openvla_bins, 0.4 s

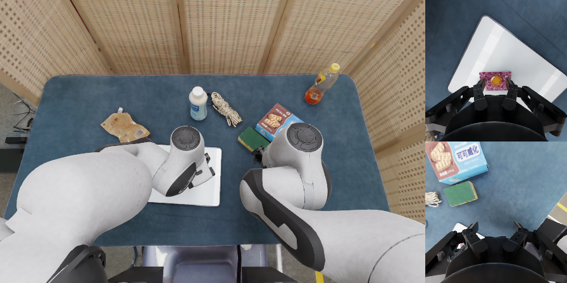R 170 105 760, -3 35 94, 51 81 -29, 85. L -74 109 859, -3 36 93, -87 45 -21, 52. Camera 877, 3 -36 -93

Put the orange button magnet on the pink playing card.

128 128 128 128 128 128 255 130 113 91 128 128 128 156
